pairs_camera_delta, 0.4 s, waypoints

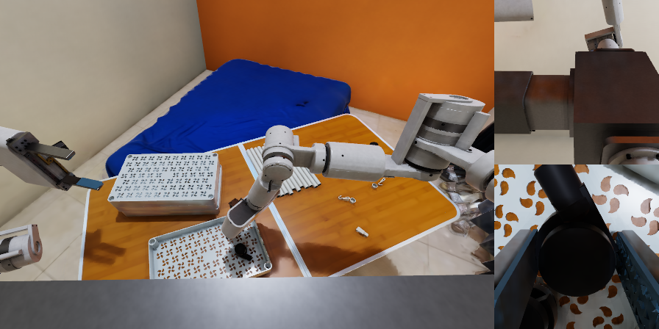R -29 193 648, -28 58 76, 67 -45 59, 37. L -341 14 441, 97 18 -14, 0 -64 -77, 94. Base. Camera 668, 0 -63 -77

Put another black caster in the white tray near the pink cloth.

R: position x=+0 y=+5 z=+5 rotation rx=-0.5 ry=+0.3 rz=+0.3 grip=+15 | L: position x=+0 y=+0 z=+0 rotation rx=+0.1 ry=+0.0 rz=+0.0 grip=+1 | base forward=+0 left=+0 turn_left=+0.0
